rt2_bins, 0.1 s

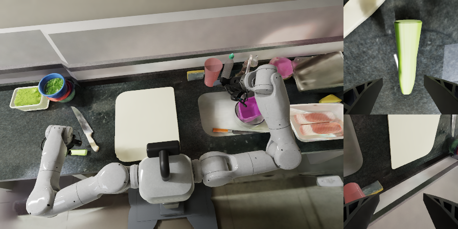R 395 -297 402, 45 51 -73, -1 82 57, 58. L 261 559 75, 6 23 -97, -99 13 -3, 66. Camera -175 -21 1219, 47 -3 -88, -9 -100 -2

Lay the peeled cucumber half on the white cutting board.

0 128 128 128 128 128 128 88 128 128 128 128 128 127 66
